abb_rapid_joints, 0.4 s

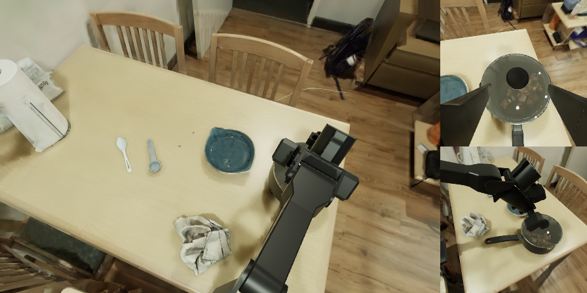R joints -14 108 90 -30 0 -1, 500 -127 214, 65 -17 -74, -24 -97 1, 80. Camera 153 0 765, 48 18 -86, 37 -93 1
MoveAbsJ [-14.2,108.1,90.4,-29.8,0.3,-0.6], vmax, fine, tool0;
g_MoveTo 79.6;

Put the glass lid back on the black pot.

Stop;
